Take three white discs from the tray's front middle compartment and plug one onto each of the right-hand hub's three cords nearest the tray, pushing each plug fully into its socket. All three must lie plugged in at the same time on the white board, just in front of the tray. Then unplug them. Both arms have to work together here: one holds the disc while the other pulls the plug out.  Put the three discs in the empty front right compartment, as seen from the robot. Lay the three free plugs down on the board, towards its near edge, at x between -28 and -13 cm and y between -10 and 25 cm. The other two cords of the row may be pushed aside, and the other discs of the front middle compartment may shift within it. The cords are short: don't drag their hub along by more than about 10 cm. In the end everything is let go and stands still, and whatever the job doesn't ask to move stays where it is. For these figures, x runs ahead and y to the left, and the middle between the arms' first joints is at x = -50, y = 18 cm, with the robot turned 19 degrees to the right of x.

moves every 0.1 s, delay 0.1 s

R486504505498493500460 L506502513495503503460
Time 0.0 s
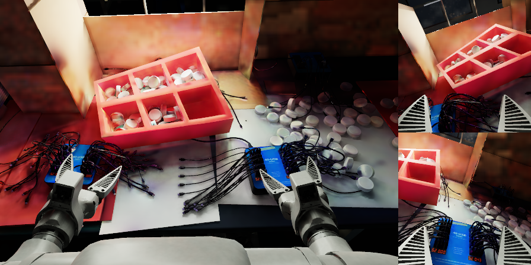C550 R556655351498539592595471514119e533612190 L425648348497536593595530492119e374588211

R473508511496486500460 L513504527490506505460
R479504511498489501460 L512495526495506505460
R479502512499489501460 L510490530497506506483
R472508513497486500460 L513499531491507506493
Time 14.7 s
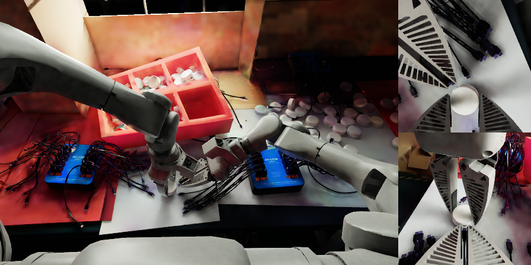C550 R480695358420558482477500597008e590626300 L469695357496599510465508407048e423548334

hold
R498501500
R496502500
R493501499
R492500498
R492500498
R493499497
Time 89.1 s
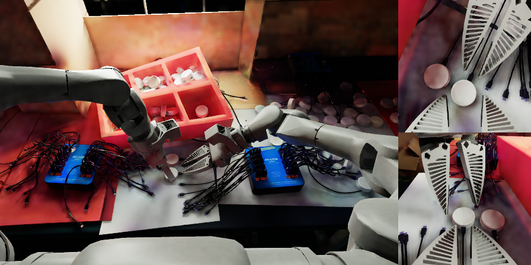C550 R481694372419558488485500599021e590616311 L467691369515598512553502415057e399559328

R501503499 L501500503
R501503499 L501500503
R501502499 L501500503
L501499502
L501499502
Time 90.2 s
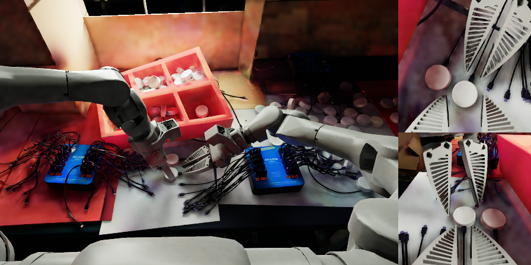C550 R482695372420558488485500599021e590616310 L468692370516598513552503415057e399560329

L503513500
R499498499 L501511498
R499498500 L500510499
R499498500 L500510499
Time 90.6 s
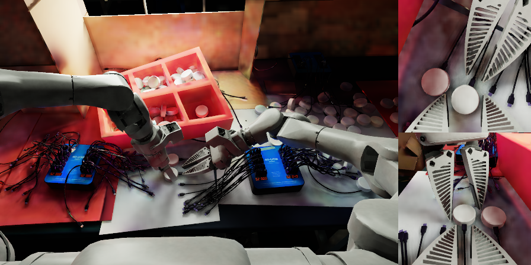C550 R482696372419558489487500599021e591616310 L469695371516598513551503414057e400562330

L499506499499500500492
L499503498499500500492
L498502499500500500484
L498502499500500501484
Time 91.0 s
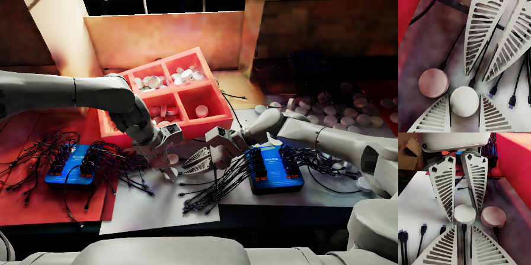C550 R482696372419558489487500599021e591616310 L469697371517598513551502414048e401563330

L498502499499500501484
L498502498499500501492
L498502498500500500492
L498502498500500500492
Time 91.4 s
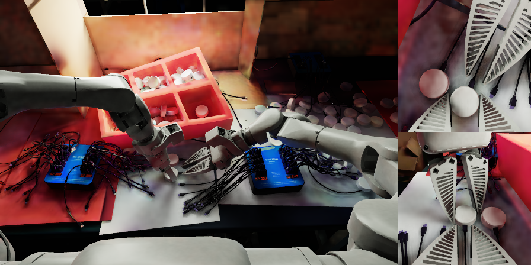C550 R482696372419558489487500599021e591616310 L469697371517598512551502414047e401563330

L498502498
L498502499
L498502499
R495501500 L498496499
R490503499 L498490499
R489503498 L499492499
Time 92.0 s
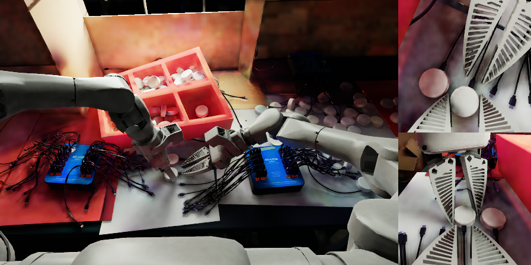C550 R480695372419558490487499599021e590616310 L469696371517598512551502414047e401563330

R493503498 L500495501
R497503498499500499492 L501497500
R500503498500500499492 L501498500
R501502499500500499489 L501498500
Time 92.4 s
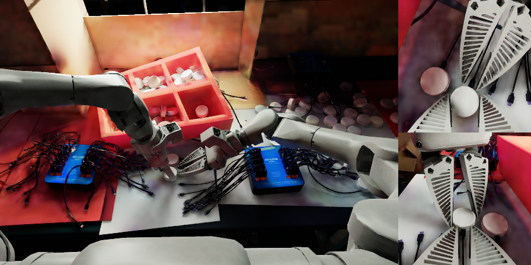C550 R478695372419557489487499599015e589617310 L469695370516598512551502414047e401562330

R502503500499500499491 L501498500
R502504500499500499494 L501498500
R502504500 L501498500
R503503500 L502498500
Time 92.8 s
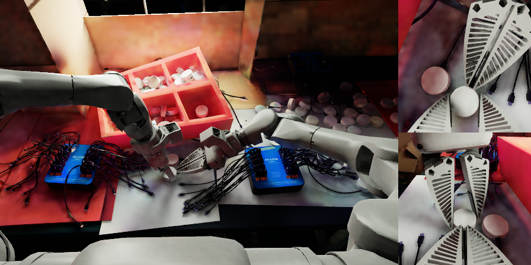C550 R477695371418557489487500599004e589617310 L468695370516598512551503414047e400562330

R503504500 L502499500
R503504500
R503504500
R507504501
R510504501
R510504501
R510505501
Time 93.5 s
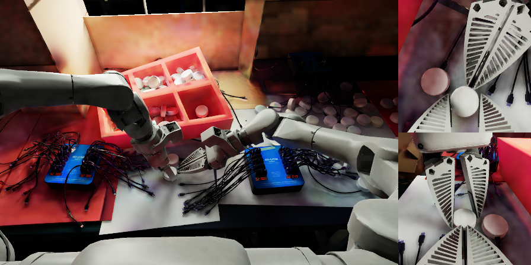C550 R478695371418556489486500599004e589617310 L469695370517598512551502414047e400562330

R510505501
R511505501 L498501500
R510505501 L498501500
R508504499
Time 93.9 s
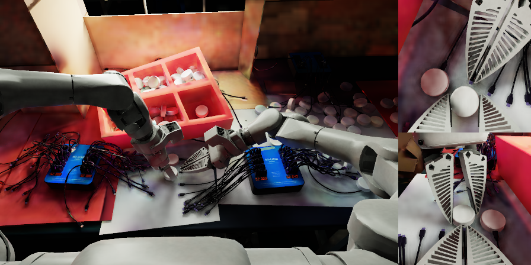C550 R481695372419557489487500599002e590616310 L469695370517598512551502414047e400561330

R507503499
R505503499
R500500500 L500500500
R500500500
